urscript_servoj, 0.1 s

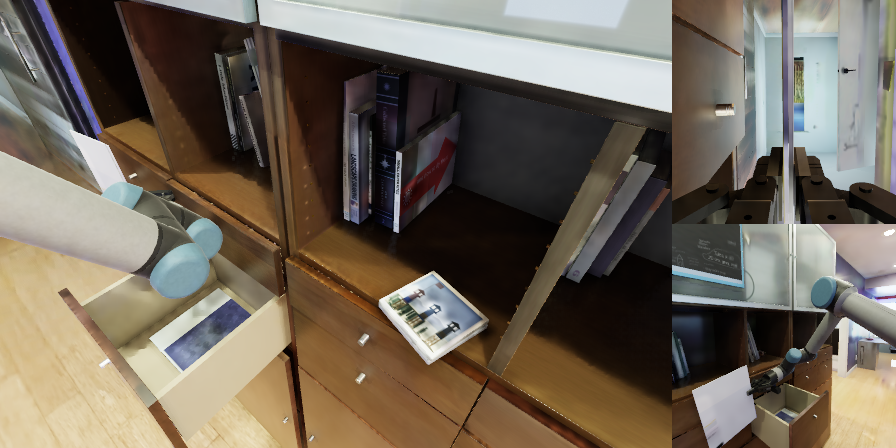R joints -190 -30 84 -92 -13 38, 676 259 -49, 0 99 -14, -100 0 0, 6. Camera 458 -510 430, 59 49 -64, 64 -77 0
servoj([-3.3183, -0.5318, 1.4621, -1.6078, -0.2207, 0.6623])
rq_move(238)

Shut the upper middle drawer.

servoj([-3.3172, -0.5363, 1.4609, -1.6032, -0.2199, 0.6660])
rq_move(254)
